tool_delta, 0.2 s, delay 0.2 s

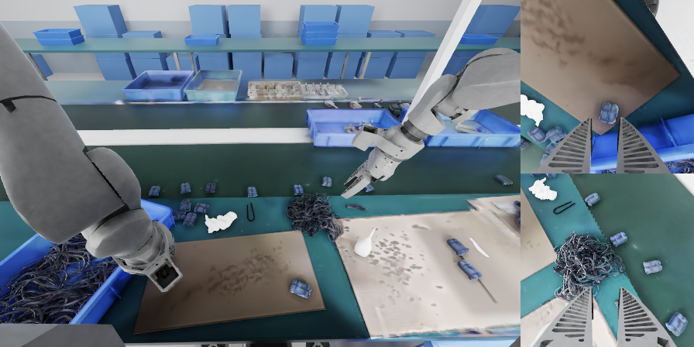R 281 484 468, -31 94 15, 44 0 90, 44. L -255 530 255, -20 94 29, -67 8 -74, 44. Base. Camera 596, 0 67 75, 100 0 0

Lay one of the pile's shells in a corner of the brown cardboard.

R500500500500500500502 L503507498499497522501 B500500500
